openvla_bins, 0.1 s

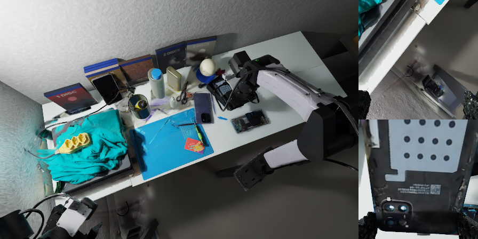R 237 -65 745, 3 35 94, 90 -41 13, 74. L -268 285 512, 17 3 99, 86 49 -16, 85. Camera 768, 1 -33 -94

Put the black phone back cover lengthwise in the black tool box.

130 127 131 127 127 126 188 128 128 128 128 128 128 231
